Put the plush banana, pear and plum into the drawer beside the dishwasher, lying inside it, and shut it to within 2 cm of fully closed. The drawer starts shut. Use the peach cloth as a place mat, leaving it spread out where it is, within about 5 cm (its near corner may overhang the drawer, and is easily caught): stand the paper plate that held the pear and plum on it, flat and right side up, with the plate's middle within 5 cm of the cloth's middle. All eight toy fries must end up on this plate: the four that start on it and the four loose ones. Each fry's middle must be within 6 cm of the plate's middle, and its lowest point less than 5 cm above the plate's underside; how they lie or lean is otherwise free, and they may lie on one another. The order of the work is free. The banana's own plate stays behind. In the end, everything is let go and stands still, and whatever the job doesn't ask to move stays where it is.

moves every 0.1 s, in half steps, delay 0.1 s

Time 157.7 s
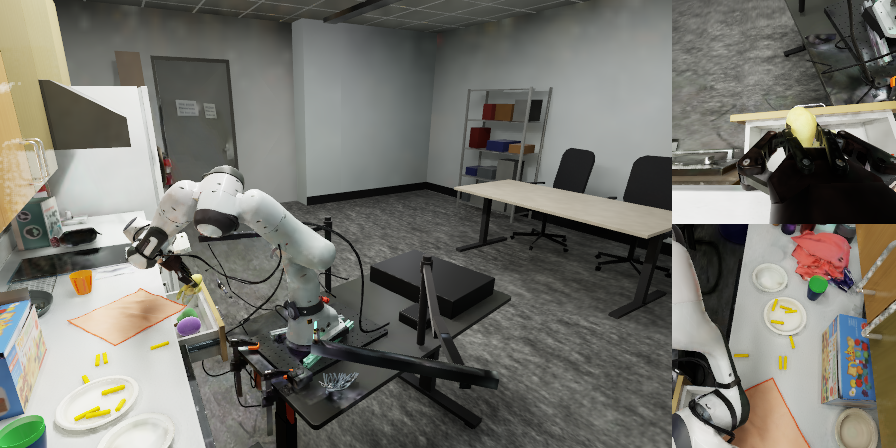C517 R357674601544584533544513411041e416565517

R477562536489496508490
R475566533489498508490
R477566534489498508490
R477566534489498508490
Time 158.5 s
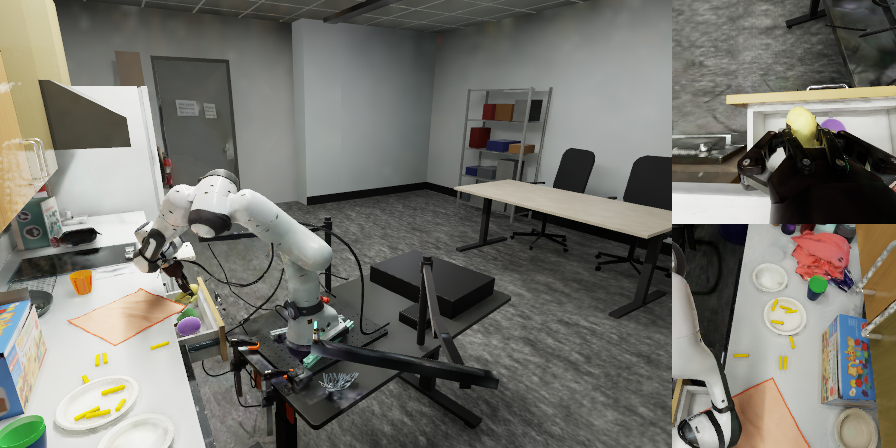C517 R349689608531592525546509412041e410569525

R483568527488498511490
R490556524490498507490
R492552523491498504490
R492550520491500504490
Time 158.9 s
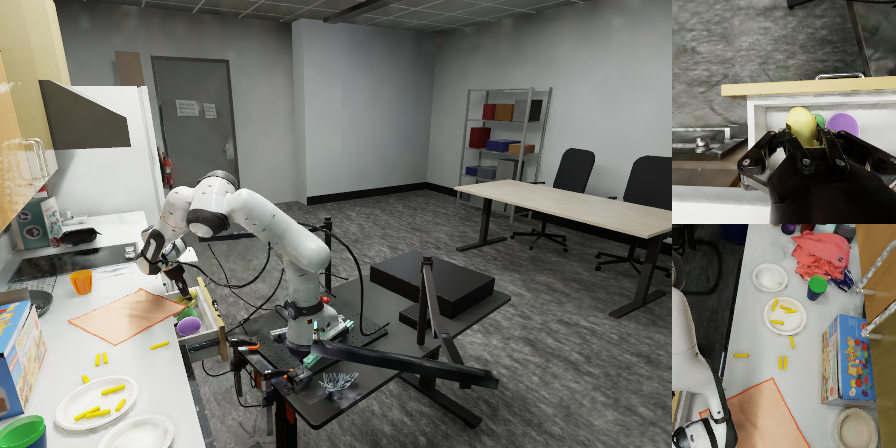C517 R345695610524595521546508412041e407570529

R491552519492500506490
R497548520492500503490
R500546520494500502490
R500544517496500501490
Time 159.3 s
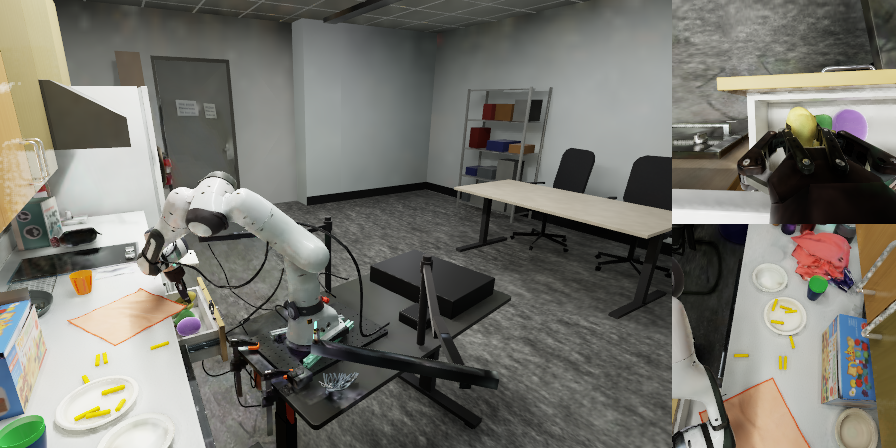C517 R343698611520596518546507412041e406571532

R500544517494498502490
R500544517
R501544519494500502490
R504540516
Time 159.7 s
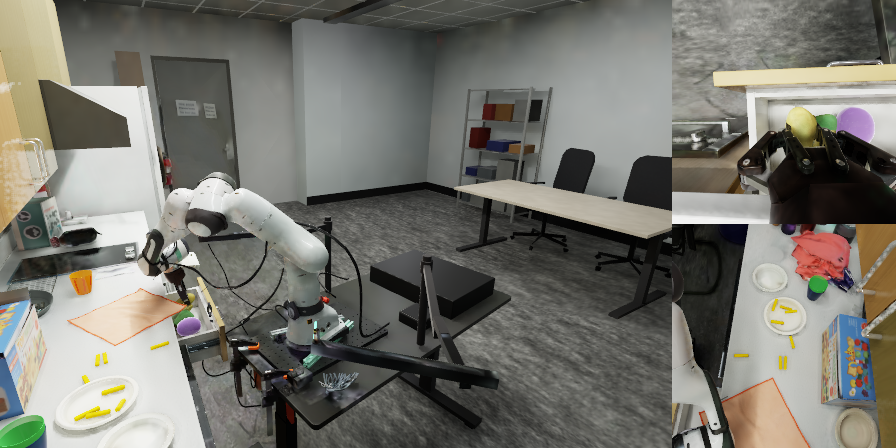C517 R342701611517597516547506412041e405572534

R507536517
R509532513
R509530513
R509530513
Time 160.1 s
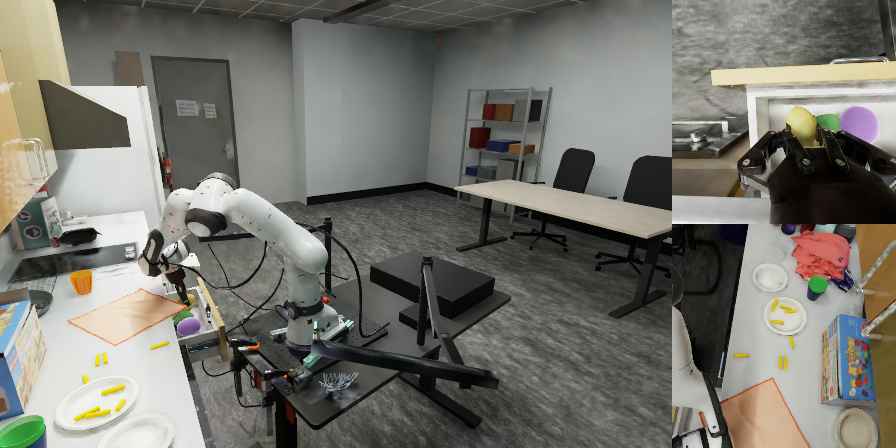C517 R341702612516598515546506412041e404573535

R509530513
R509526513
R510520510
R505512504
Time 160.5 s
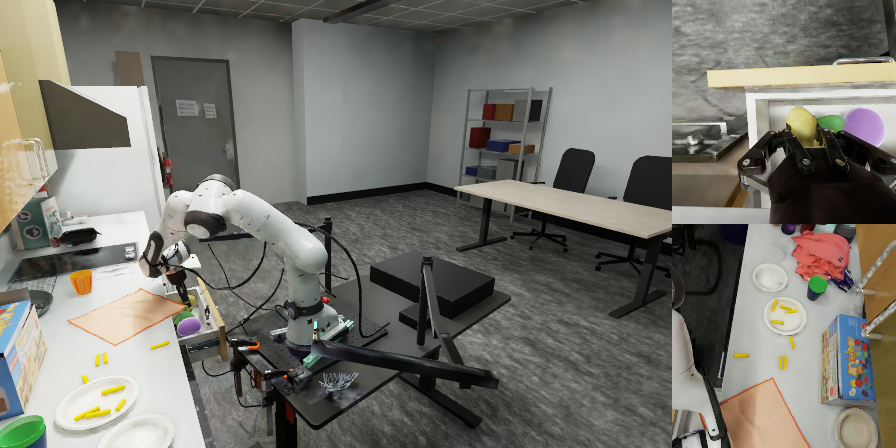C517 R342704613517598514546505412041e403574536

R503506498
R499500496
R499498496
R499496496
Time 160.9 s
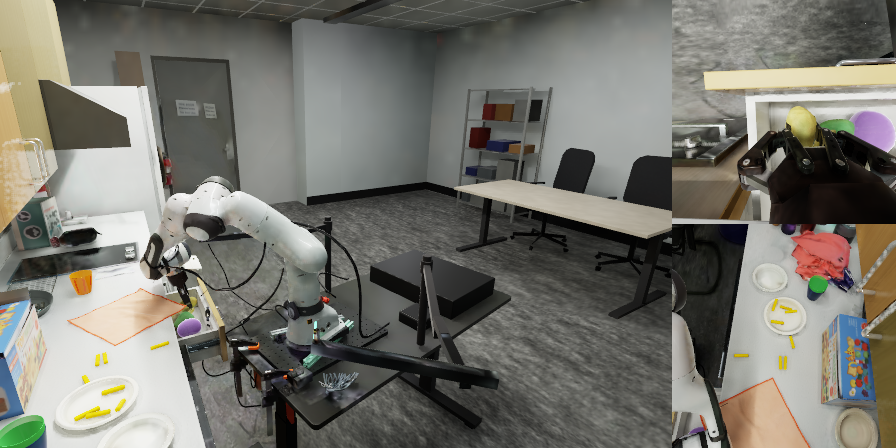C517 R342706614517597514547505412041e402576536

R500496497
R500496497
R500496497
R500496497
R500496497
R502496499
R503496498500500500518
R503496498500500500518
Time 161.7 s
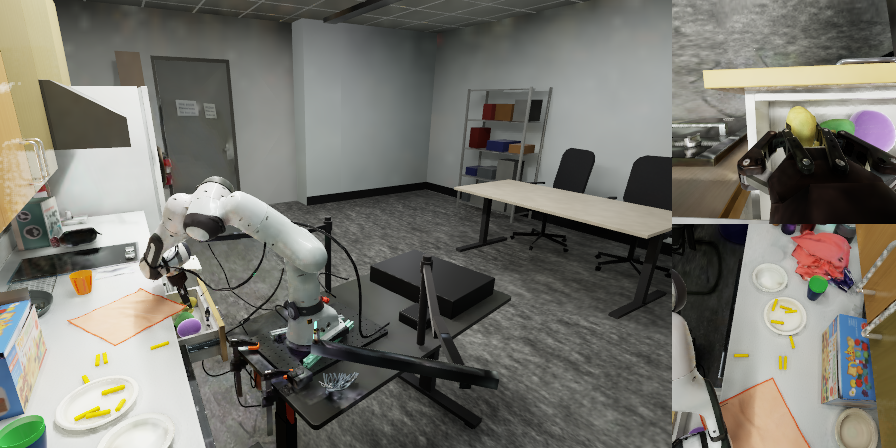C517 R342706613517597514547505412041e402576536

R503496498500500500518
R503496498500500500517
R503496498500500500510
R503496498
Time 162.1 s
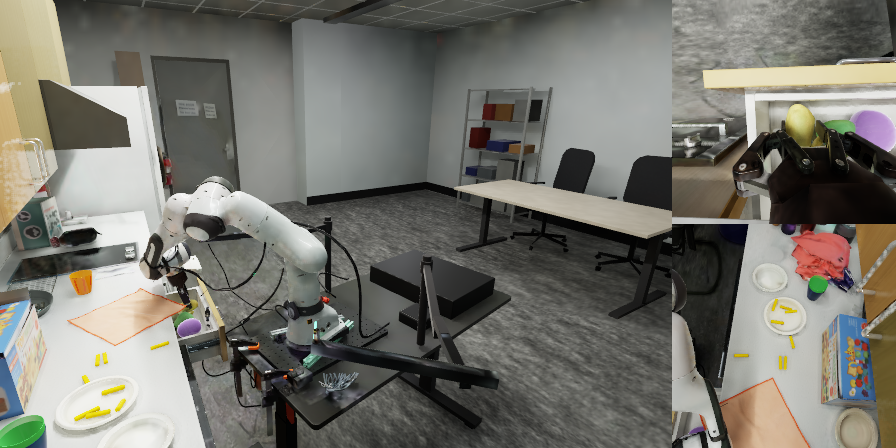C517 R342706613517597514547505412058e402576536

R503496498
R502496499
R502496499
R503496500
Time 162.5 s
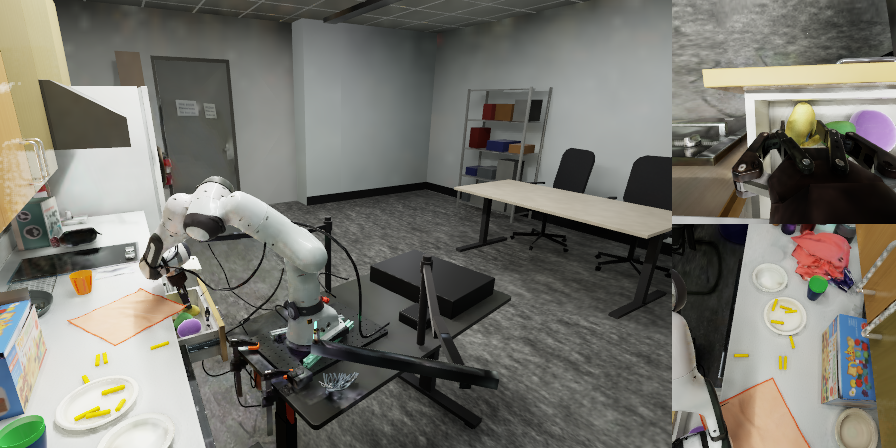C517 R342706613517597514547505412058e402576536

R504498499
R504500499
hold
R499484498
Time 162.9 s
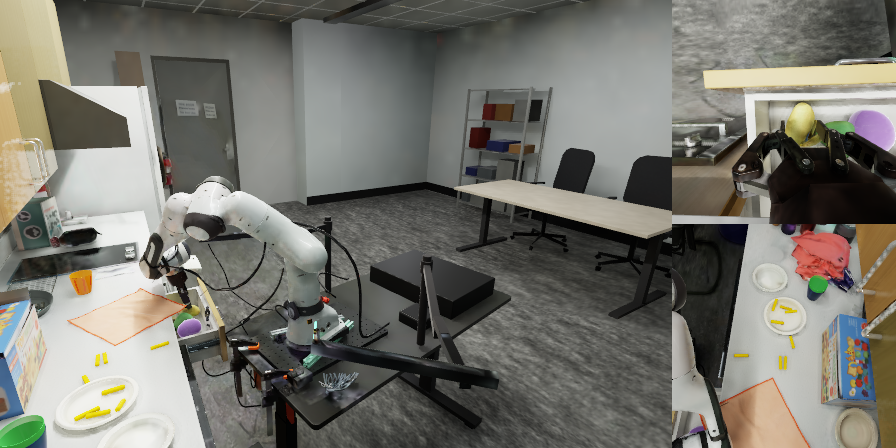C517 R342705613517597514547504412058e403575535

R495466496
R491450491
R491442487
R495434479503498498500
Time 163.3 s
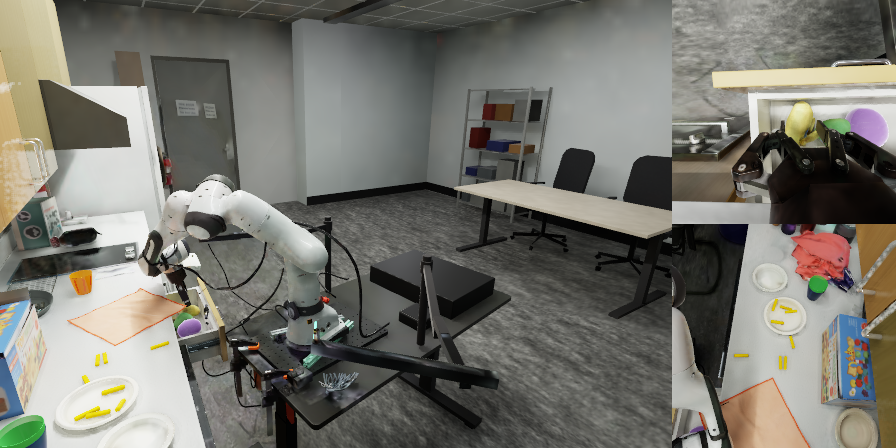C517 R341700612516598514547504412058e404573534

R499430474506498495500
R502418462511496492500
R502410452515496489500
R507406438516496491500
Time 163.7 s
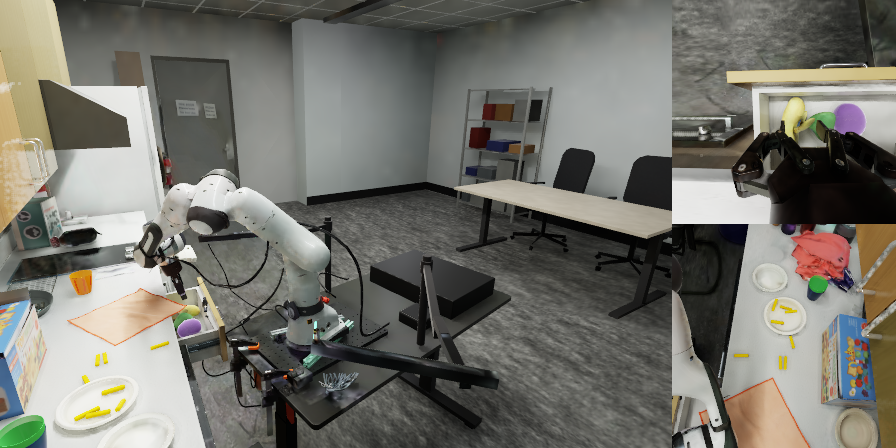C517 R340689607519597517549506413058e409568529

R513408429514496492500
R522418425512496496500
R528430423507496500500
R533442427
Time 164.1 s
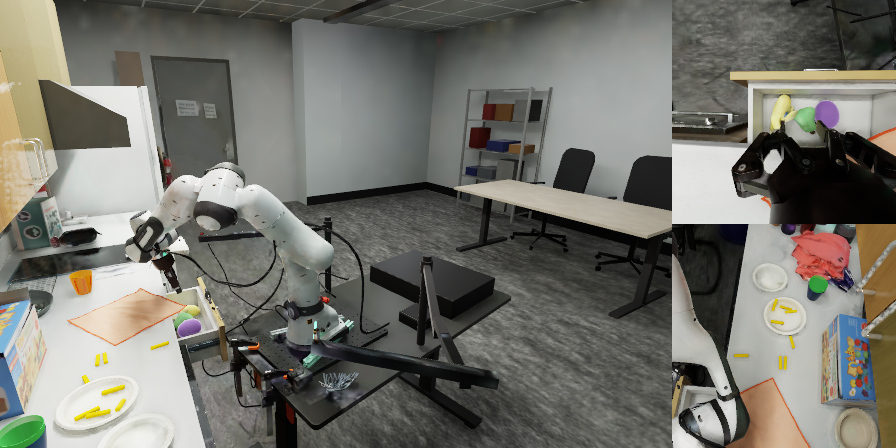C517 R341677596520595522551509414058e417562522

R536452430501498502500
R537460431499500506500
R535464433497500507500
R532468428497500507500
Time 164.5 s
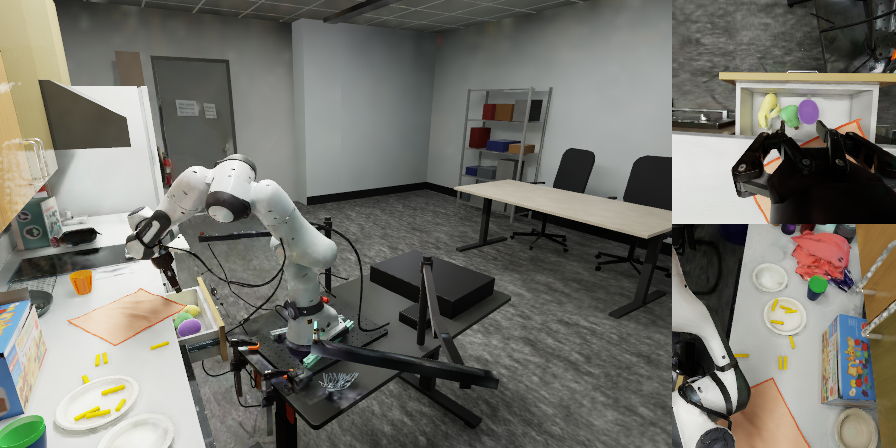C517 R347671583519596521552508415058e429554517

R527470421497498510500
R522472418497498510500
R517476414497496512500
R508480435498498511500
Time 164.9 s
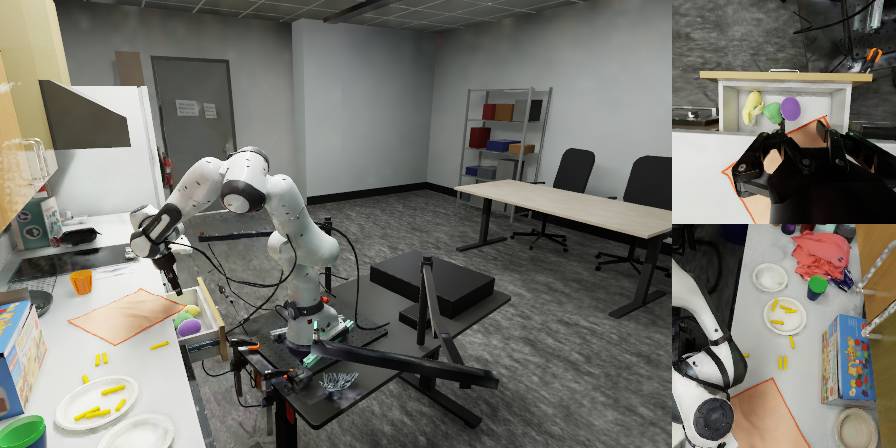C517 R353668569517597517552506415058e439549516

R505482435498498511500
R501482433498498511500
R498482435499498513500
R495484427499496513500
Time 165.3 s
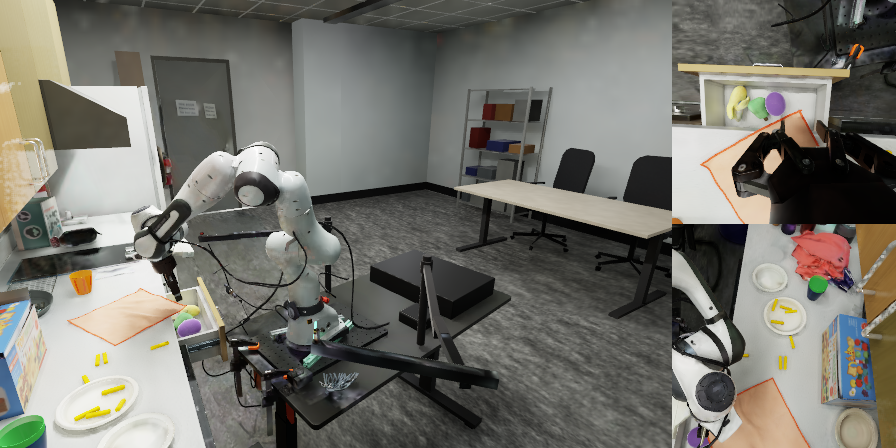C517 R357667559516598514553503415058e446545517

R494484423498496514500
R492486417498498514500
R487486441498500514500
R484486437498500514500
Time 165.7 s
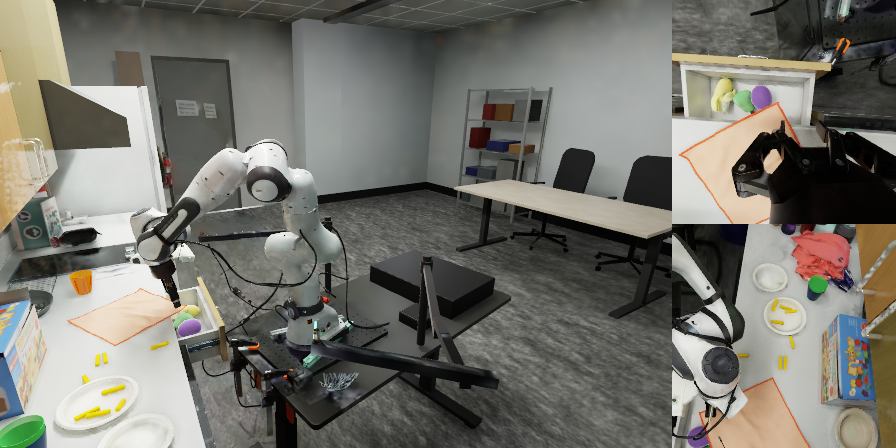C517 R360667545513598512555502417058e453543517

R483486431496500515500
R482486417494500516500
R478486432496500515500
R479486429496500515500
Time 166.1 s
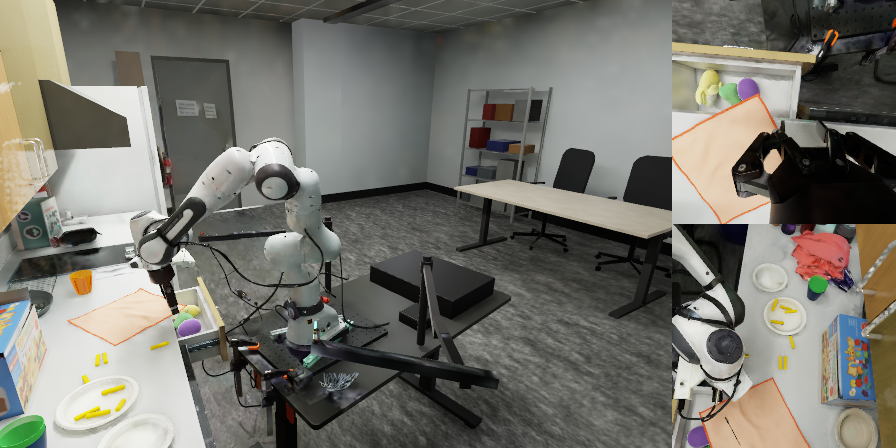C517 R363667534511599508556501417058e458542517

R479486426496500515500
R479486416494500516500
R477484430496500515500
R477484428494500516500
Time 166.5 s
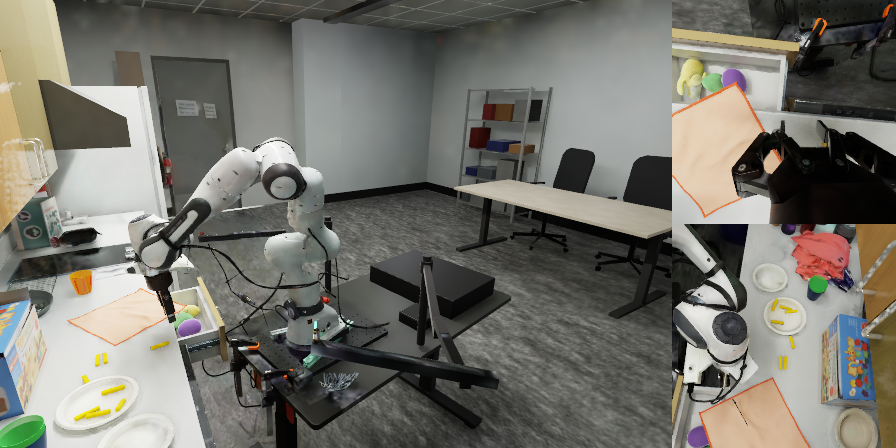C517 R364668524509599506557499418058e461541516

R478484422494500516500
R478484418494500516500
R480490421494500516500
R476498426494502516500
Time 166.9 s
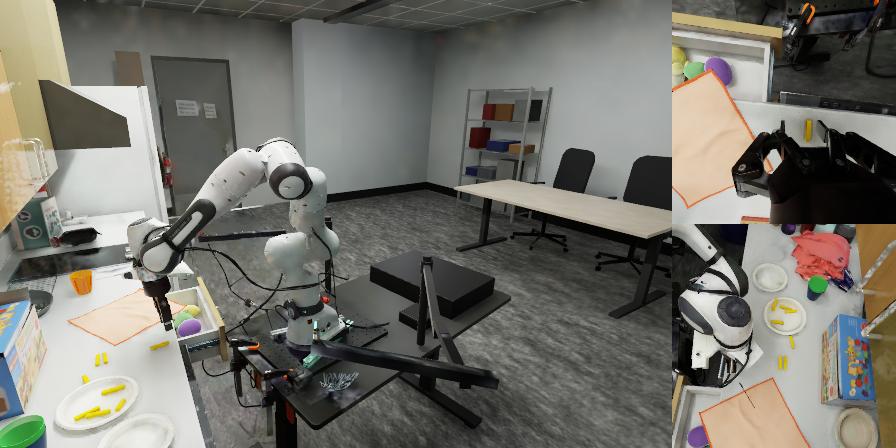C517 R366668511506600502559498419058e464541515

R475514444495502514500
R474522460497502512500
R469516478498502511500
R465516489500504510500
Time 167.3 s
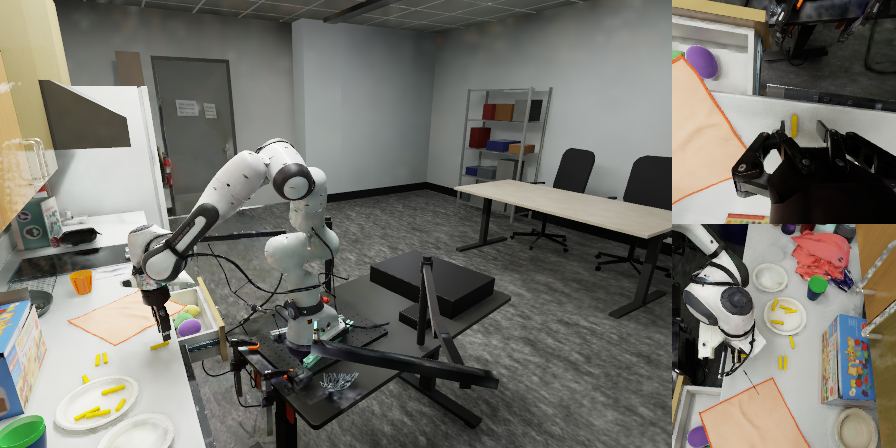C517 R368671504505600500559498419058e464542514

R461514494500504510500
R462514495500504510500
R462508495500502510500
R462506495500500510500
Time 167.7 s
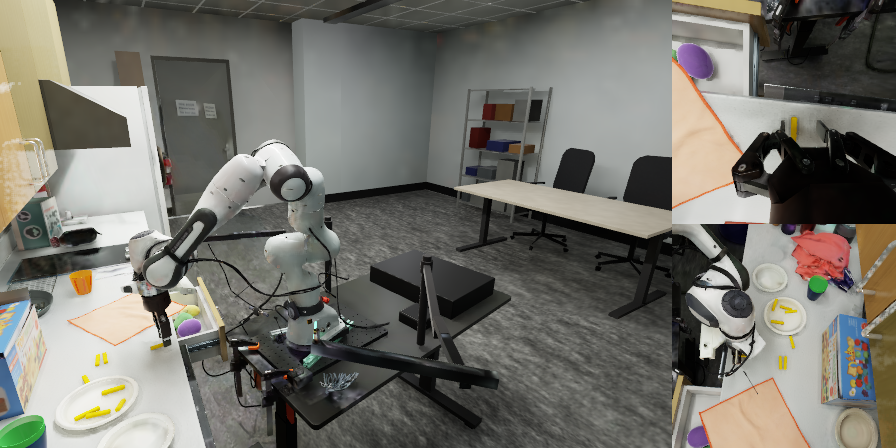C517 R368675504505600500558497419058e462543513

R463506497500500510500
R463508497500500510500
R463510500500500510500
R463508500501498509500
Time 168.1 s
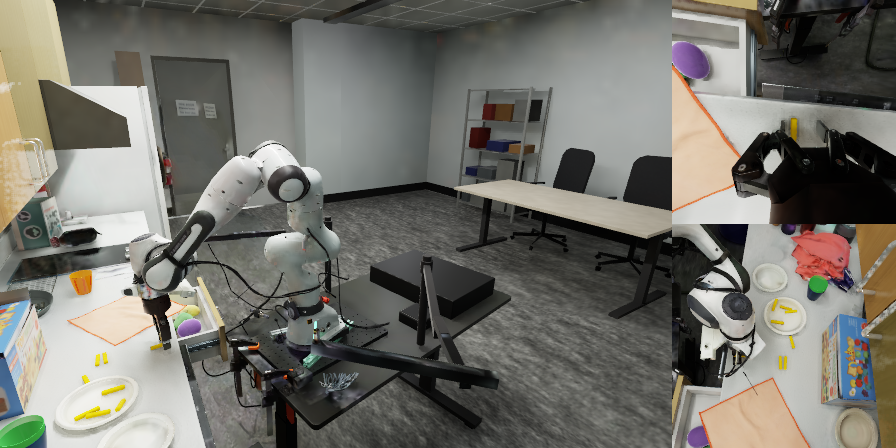C517 R368678503504600499557497418058e461543513

R464504501503498510500
R462498502503498510500
R462496502503498510500
R462494502503498510500
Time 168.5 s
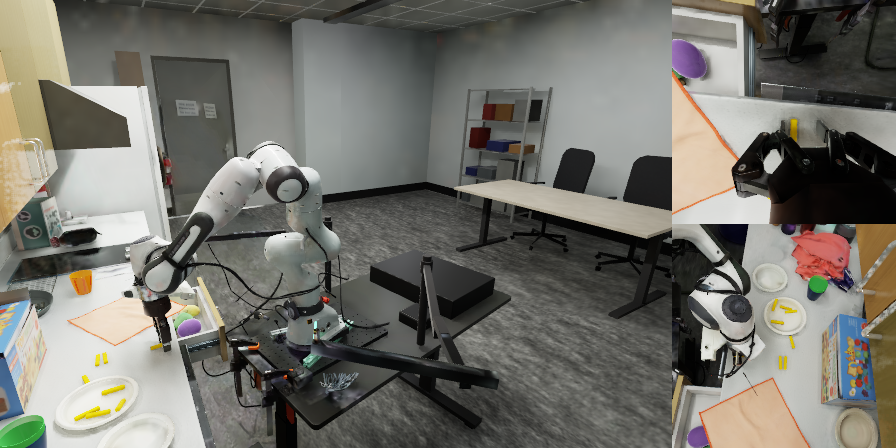C517 R368679503505600498558496418058e460543512

R464494504503498510500
R470494502503500508500
R477496499
R484496499
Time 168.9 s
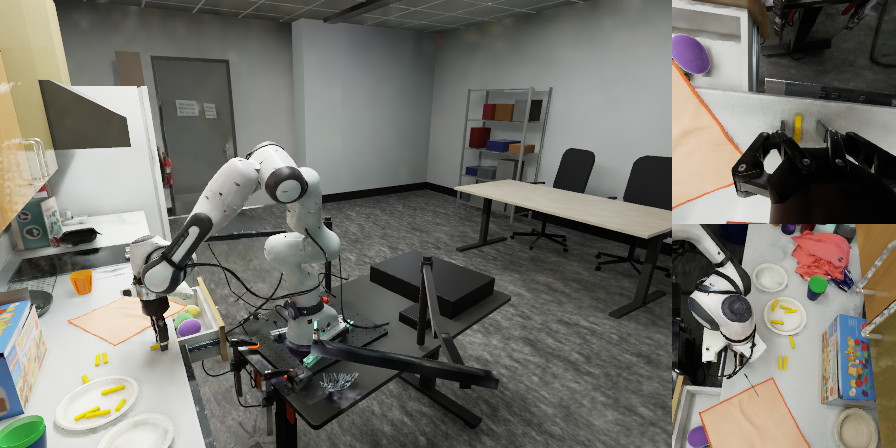C517 R365679503501600499558498418058e459544512

R492498499
hold
hold
hold
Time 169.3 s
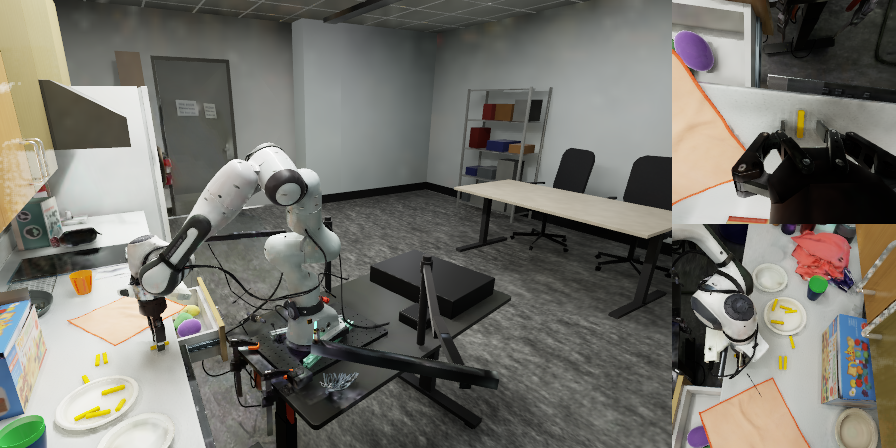C517 R363678503500600500558500419058e459545510

hold
hold
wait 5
R504500499499500498460
R504500499499500498460
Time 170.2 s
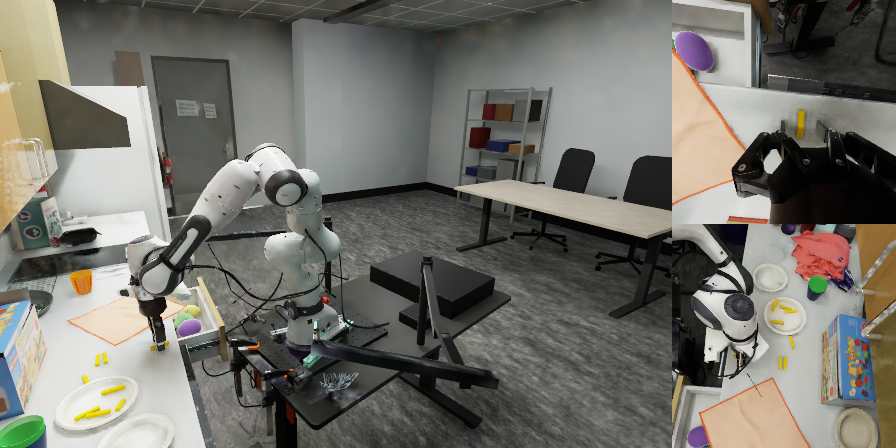C517 R363678503500600500558500419057e459545510

R502498499499500498460
R502498499499500498460
R502498499500500500462
R500498500500500500472
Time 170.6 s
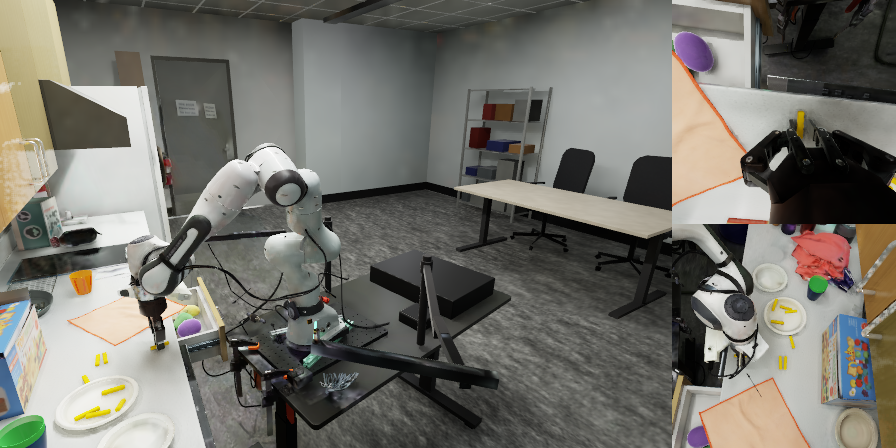C517 R363679503500600500558500418020e459545510

R500498500500500500481
R500498500500500500490
R500498500500500500491
R500498500500500500491
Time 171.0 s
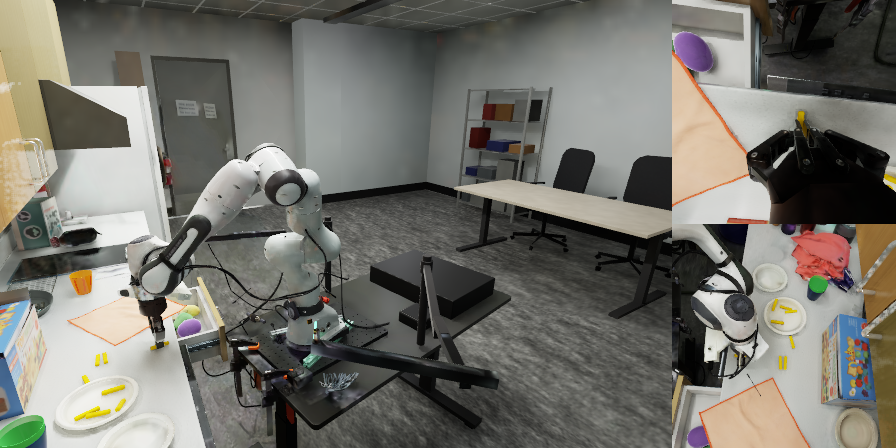C517 R363678503500600500558500418009e459545510

R500500500500500500491
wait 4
R500472497
R500444493
R497426472500492500491
R498422452500486500491
R497446428500476500491
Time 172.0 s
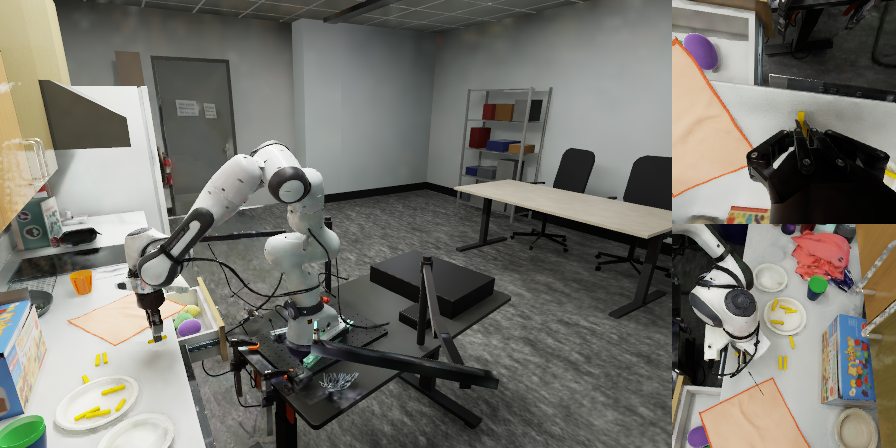C517 R362671502500600500560499420009e462543512

R495468415501470502491
R495484425503472500491
R493494421504468502491
R487498421506464501491
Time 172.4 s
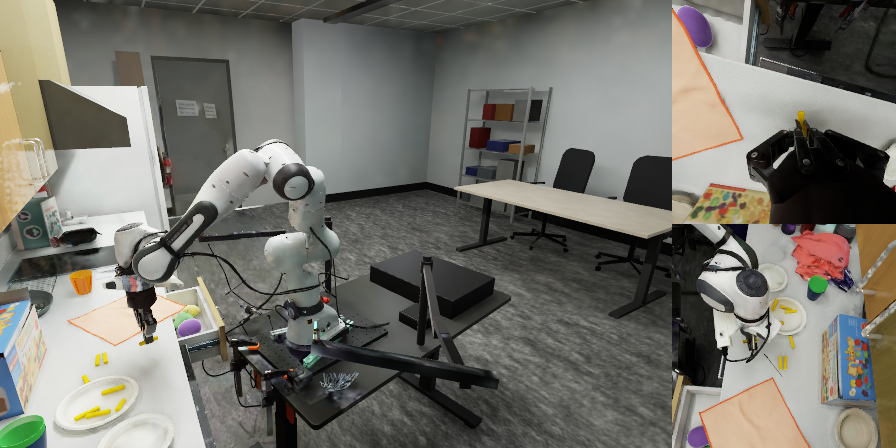C517 R362666489500600498570498428009e463542514

R485500427506464501491
R481502425506462501491
R479504424507460503491
R480508428508462501491
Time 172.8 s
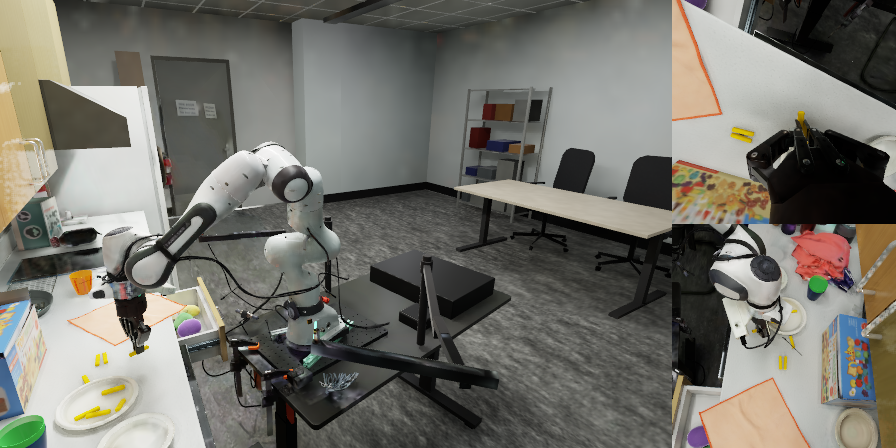C517 R362665476501600496581497442009e462544511

R479510424508462501491
R479514419508462501491
R479516424508464501491
R482518420507464503491
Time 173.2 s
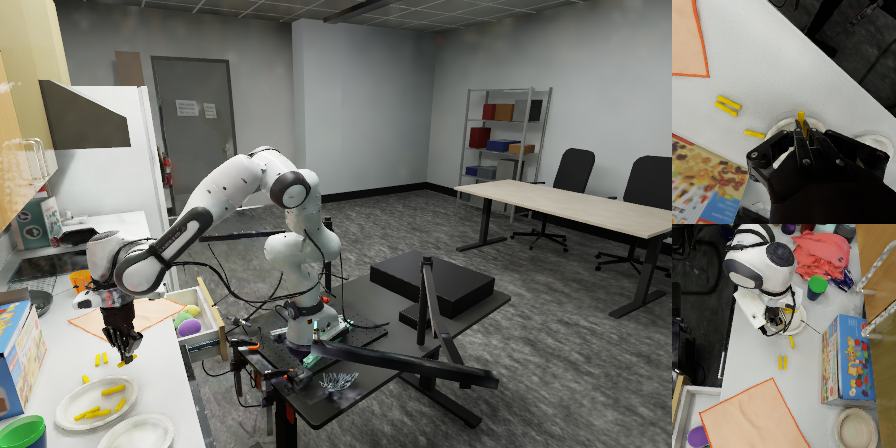C517 R360663464501600497591498458009e460547507

R482522417506462501491
R483522428506468501491
R483538438504474499491
R485550452504478499491
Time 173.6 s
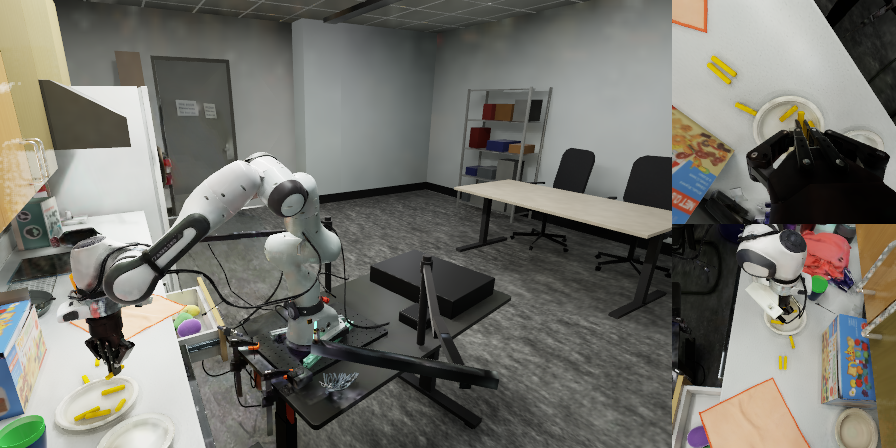C517 R358663451500600498597500476009e458551501

R488554462504484499491
R491558477504490499491
R492556486504494499491
R494554492
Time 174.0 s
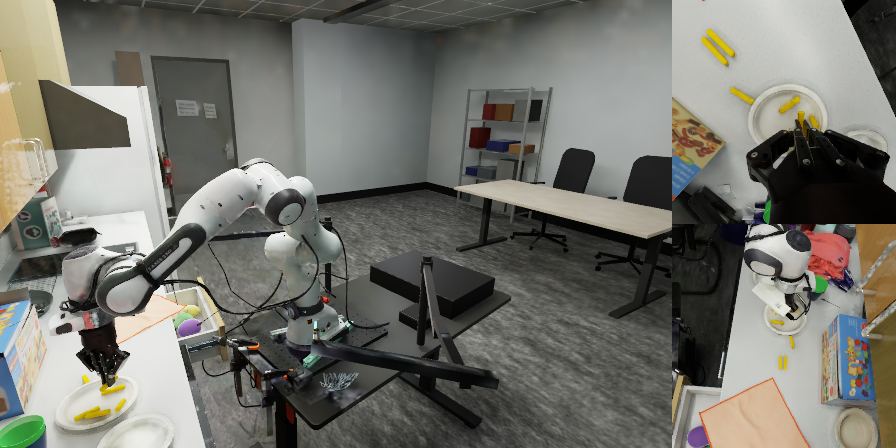C517 R358667447500600499598500482009e456554497

R494548492
R494544492
R494542492
R493544493
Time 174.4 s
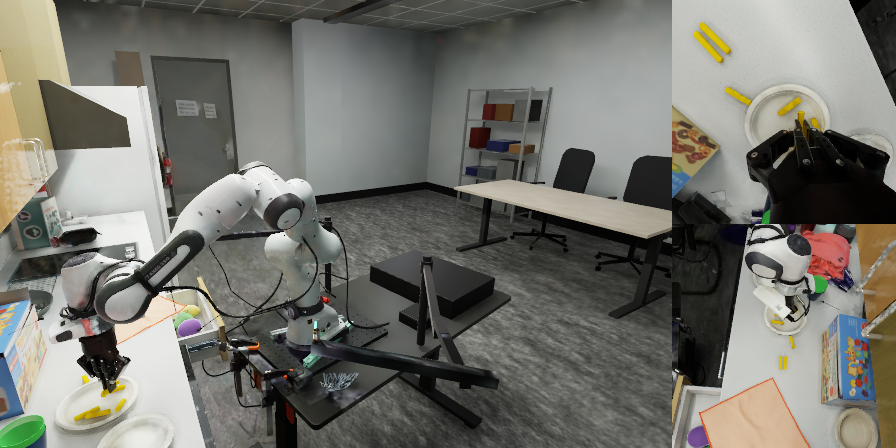C517 R358671447501600500598499483009e456556495

R493546493
R491544494
R491538494
R491532494
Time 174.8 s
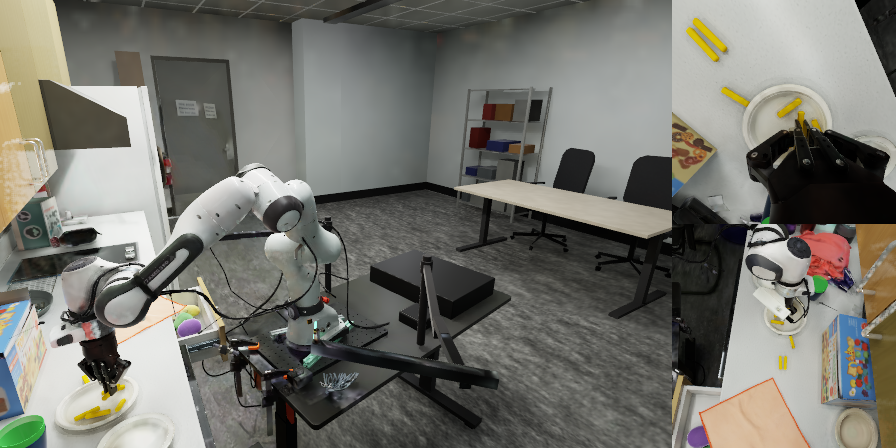C517 R358673447501600500598499483009e455558494

R493528493
R493526493
R494524495
R495518496
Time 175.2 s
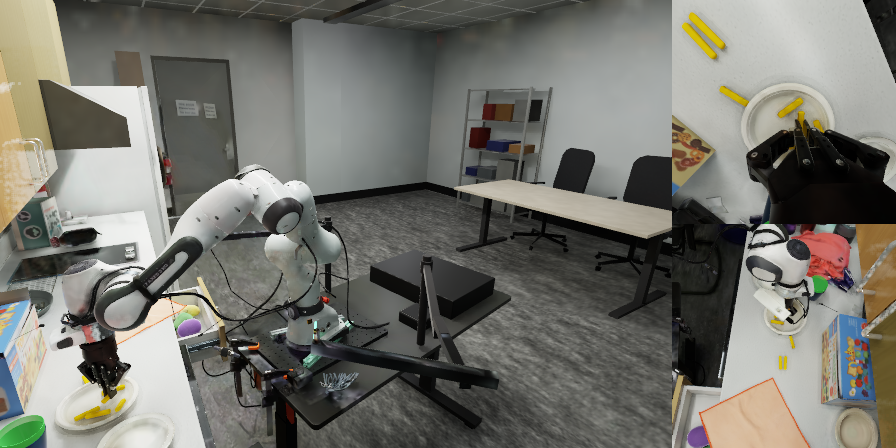C517 R357675447501600500599499483009e455559493

R496510498
hold
hold
R500494500
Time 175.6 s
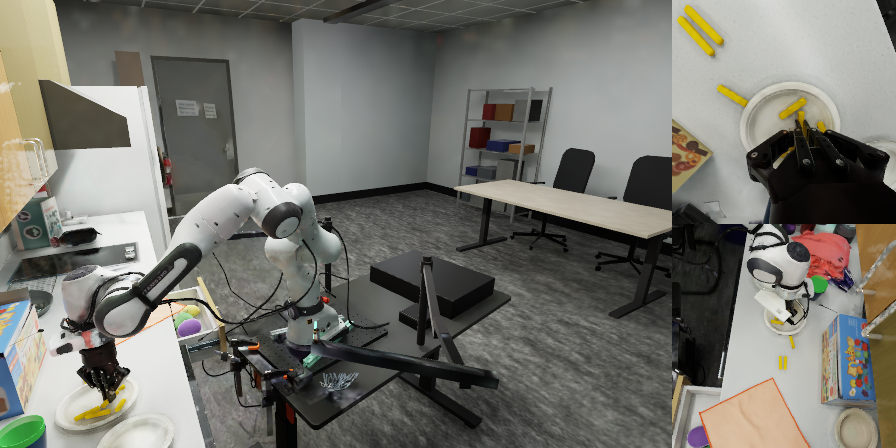C517 R357677446500600501599500483009e455560492

R503496500
R504496502
R504496502
R506496501
R506498501
R506498501
R506498501
R506498501499500498535
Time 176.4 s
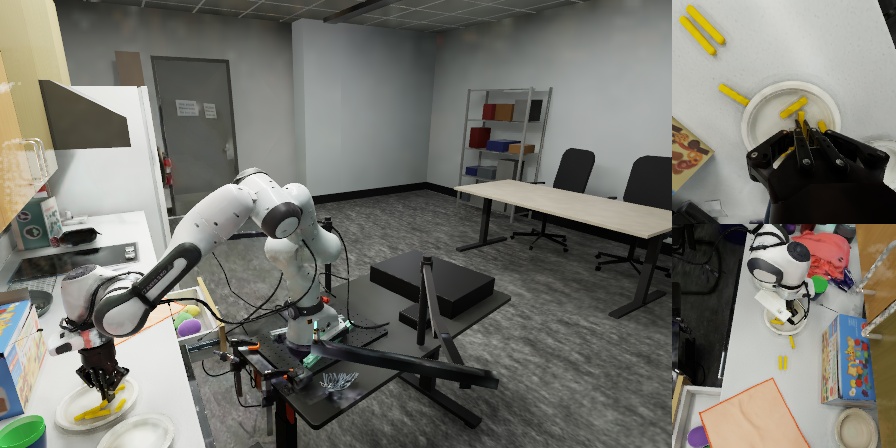C517 R356677446500600501599500483009e454560492

R506498501499500498535
R504498502499500498535
R504498502499500498526
R505500504499500498518
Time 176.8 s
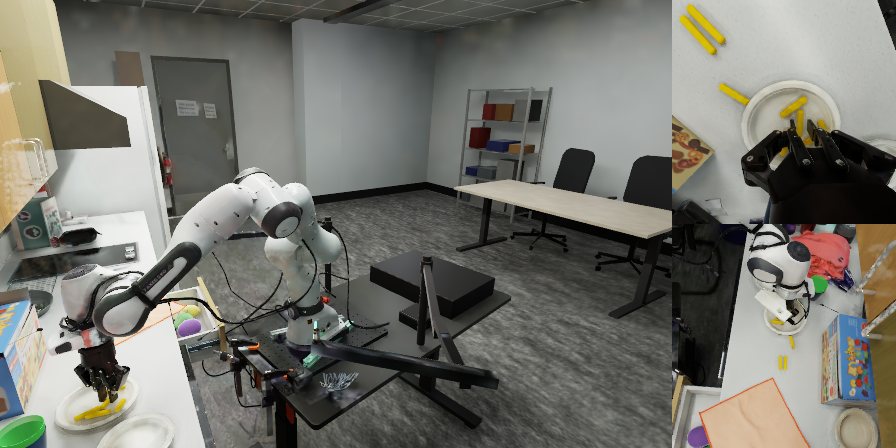C517 R356677446500600500599500483031e454560492

R505500504500500500509
R504500502
hold
hold
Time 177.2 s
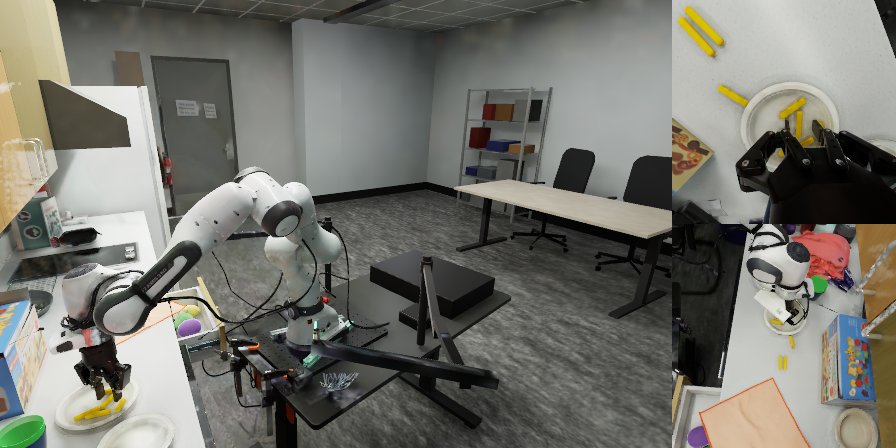C517 R357677446500600500599499483045e454560492

hold
hold
hold
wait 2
R493474507
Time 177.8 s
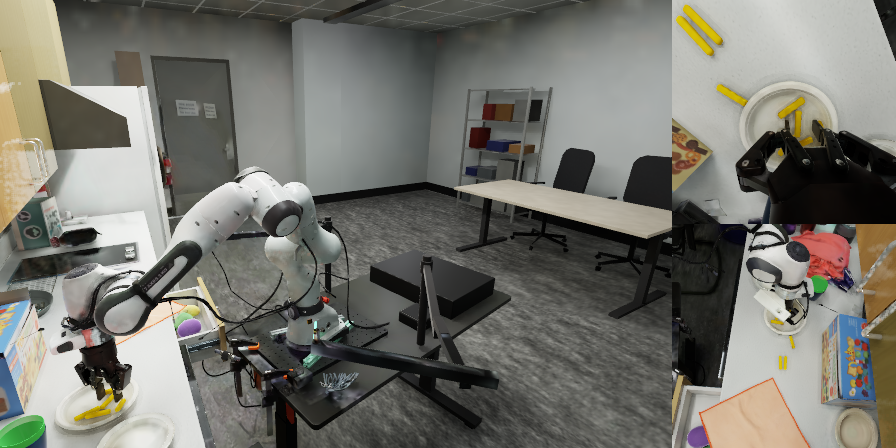C517 R357677446501600500599499484045e455559493

R489446513500498500500
R476434532500490500500
R469430549502480499500
R459448569503470498500
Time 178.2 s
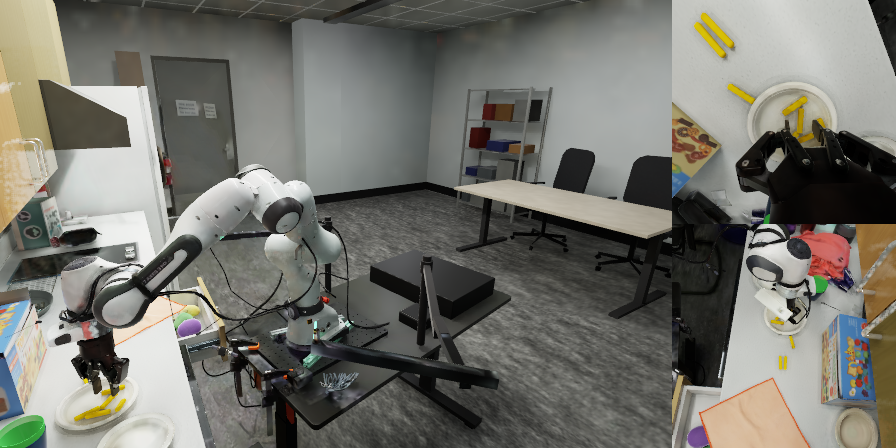C517 R355671447499600499599501486045e455558494

R452470581505464496500
R457488578505466496500
R454498580505464496500
R453500578505460496500
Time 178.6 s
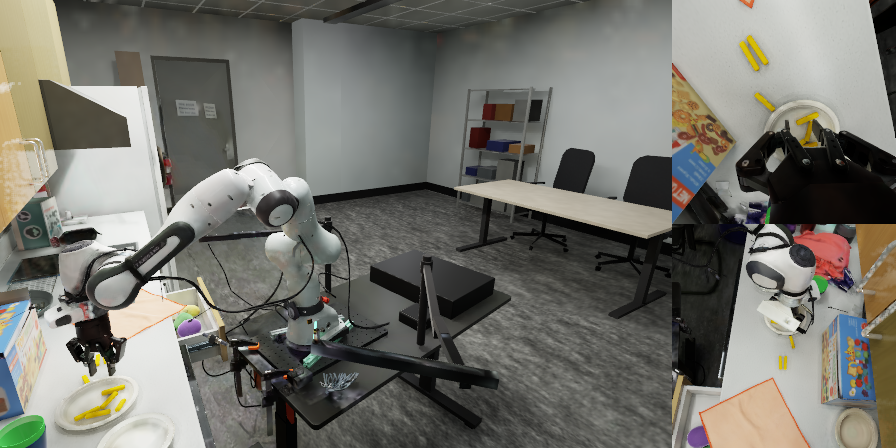C517 R347666459499600499600501504045e451555499

R457500568503464498500
R454498570503462498500
R451496572503460498500
R454494566502462499500
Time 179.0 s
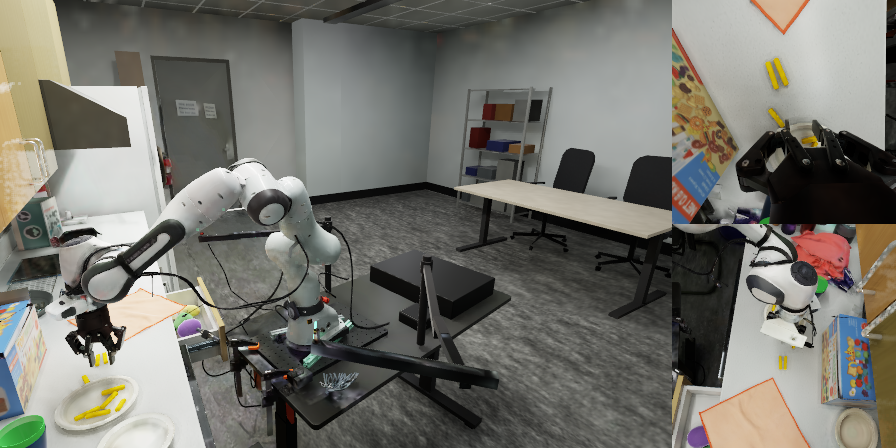C517 R341667469500600500598500521045e447554501

R447494567502462499500
R443492568502460499500
R448492557503466500500
R450502553503468500500
